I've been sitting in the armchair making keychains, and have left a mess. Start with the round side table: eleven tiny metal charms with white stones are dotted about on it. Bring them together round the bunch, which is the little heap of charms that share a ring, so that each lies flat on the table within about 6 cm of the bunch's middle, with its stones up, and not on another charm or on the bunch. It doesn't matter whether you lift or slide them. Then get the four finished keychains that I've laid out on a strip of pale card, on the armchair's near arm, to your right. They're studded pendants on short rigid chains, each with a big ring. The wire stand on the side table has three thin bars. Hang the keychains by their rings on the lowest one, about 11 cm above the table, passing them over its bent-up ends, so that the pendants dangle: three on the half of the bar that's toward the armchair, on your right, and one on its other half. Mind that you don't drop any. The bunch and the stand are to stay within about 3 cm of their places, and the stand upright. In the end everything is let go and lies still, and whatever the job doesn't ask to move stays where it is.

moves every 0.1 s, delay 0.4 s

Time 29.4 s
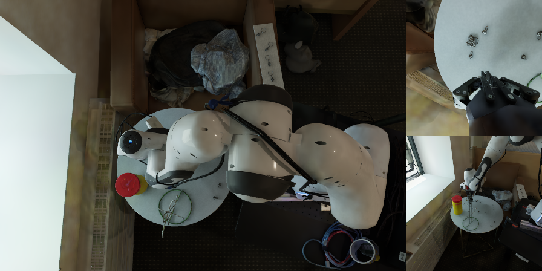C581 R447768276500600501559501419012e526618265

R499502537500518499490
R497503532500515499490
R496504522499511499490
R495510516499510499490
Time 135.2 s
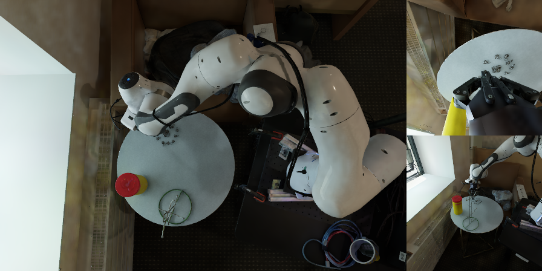C581 R448770292507594467599498516011e539637304

R499503499498496501490
R499503499498496501490
R499501499499496501490
R499500499499495501490
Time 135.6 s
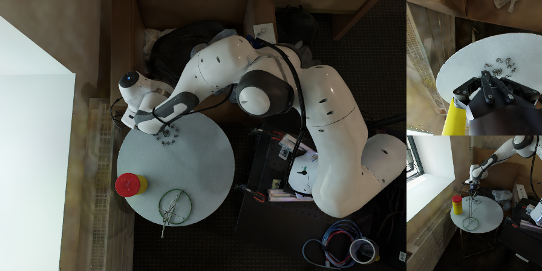C581 R448773293507594467599498516011e538640304

R499499499499495502490
R499498499499496502490
R499498499499496501490
R499498498499497501490
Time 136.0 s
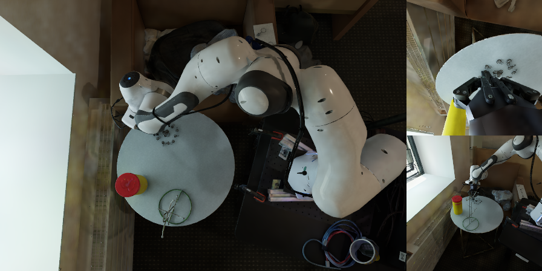C581 R448774293507594466599498516011e538641304

R499498498
R499499498
hold
hold
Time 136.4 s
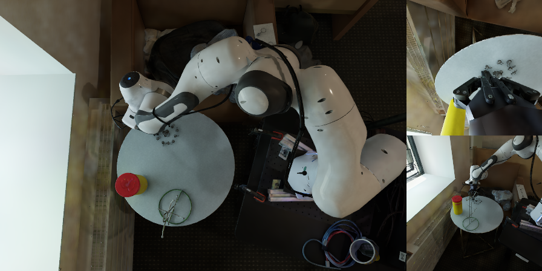C581 R448774293508594466598499519011e538641304

hold
hold
hold
hold
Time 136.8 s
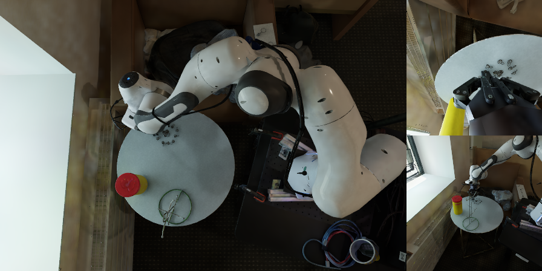C581 R447773293508594466598499520011e538641304

hold
hold
hold
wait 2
R501499499500500500514
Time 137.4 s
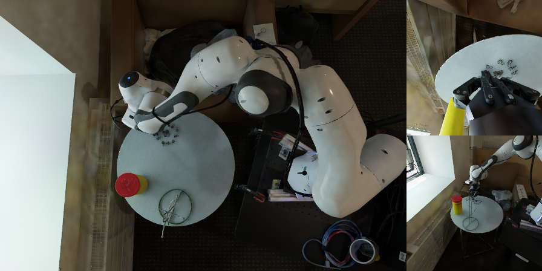C581 R447773293507594466598499520011e538642305

R501499499500500500513
R501489500500500500513
R501478500
R506466505500503500500
R513457511501506500500
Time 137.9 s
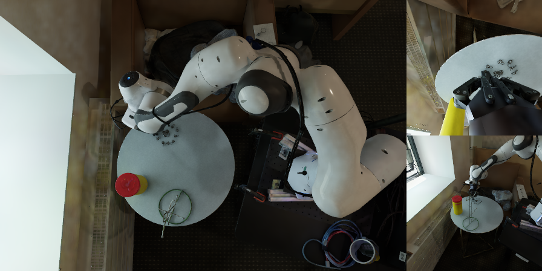C581 R447773293507594466598500520020e538641305

R525458520504508499500
R536463525506511498500
R544473527508512498507
R546482528509513499507
